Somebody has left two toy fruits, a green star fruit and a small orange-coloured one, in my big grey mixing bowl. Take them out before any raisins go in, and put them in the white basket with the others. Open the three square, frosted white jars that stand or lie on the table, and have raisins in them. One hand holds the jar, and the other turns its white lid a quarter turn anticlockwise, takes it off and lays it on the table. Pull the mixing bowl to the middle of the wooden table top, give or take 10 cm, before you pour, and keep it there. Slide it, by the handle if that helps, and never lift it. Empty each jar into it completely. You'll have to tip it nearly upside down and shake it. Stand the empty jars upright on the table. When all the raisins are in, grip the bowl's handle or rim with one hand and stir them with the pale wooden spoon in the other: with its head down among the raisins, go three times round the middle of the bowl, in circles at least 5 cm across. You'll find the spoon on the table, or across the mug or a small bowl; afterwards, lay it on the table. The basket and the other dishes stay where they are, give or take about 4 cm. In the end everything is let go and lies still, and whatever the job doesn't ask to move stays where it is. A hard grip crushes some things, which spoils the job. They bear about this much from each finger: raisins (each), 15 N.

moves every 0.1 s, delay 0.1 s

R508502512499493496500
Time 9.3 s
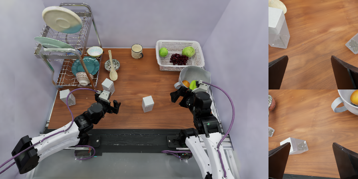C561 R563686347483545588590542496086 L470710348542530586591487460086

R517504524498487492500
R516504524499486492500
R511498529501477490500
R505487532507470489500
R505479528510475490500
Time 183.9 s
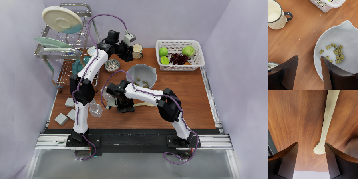C561 R497725341503600499480502598054 L496689416568559543561487422044

R492487504504502504500
R492487505504502504500
R492488505503501504500
R495491503503500503500
R499495501
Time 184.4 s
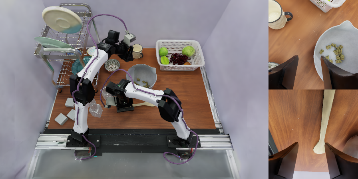C561 R495723342501600500482500598054 L496689416568559543561487422044

R501497500
hold
R501502500
R501504500
R501504500
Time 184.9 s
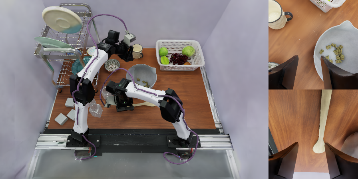C561 R495721342499600501482499598054 L496689416568559543561487422044

R502504500
R502504500
R502503500
R501502500
R500502500
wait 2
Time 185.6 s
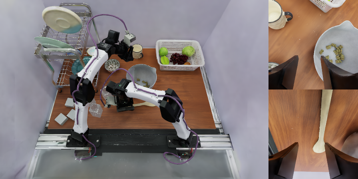C561 R495721342500600501482499598054 L496689416568559543561487422044

hold
hold
hold
hold
hold
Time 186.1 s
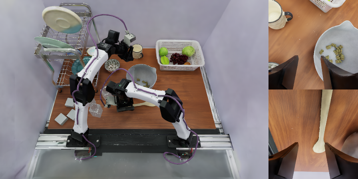C561 R495721342500600501482499598054 L496689416568559543561487422044

hold
hold
hold
hold
hold
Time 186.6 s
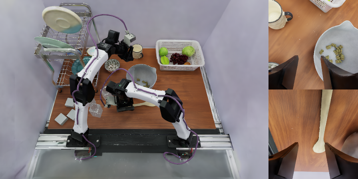C561 R495721342500600501482499598054 L496689416568559543561487422044

done
